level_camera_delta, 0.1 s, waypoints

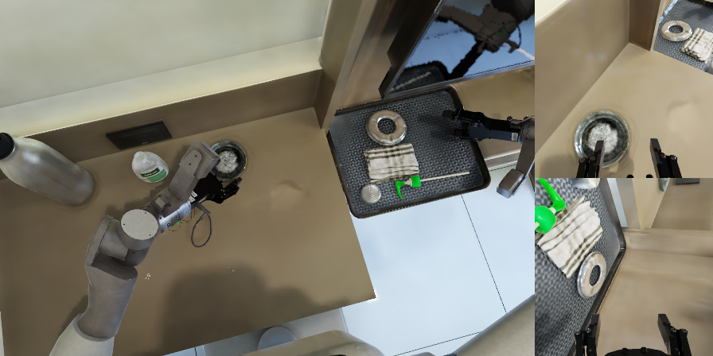R 405 877 360, -83 45 32, -42 -89 17, 69. L -88 851 238, 53 62 57, 74 0 -68, 54. Camera 1022, 0 97 26, 100 0 0

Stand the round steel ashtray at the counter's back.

R500500501500499500501 L498494498500500500501
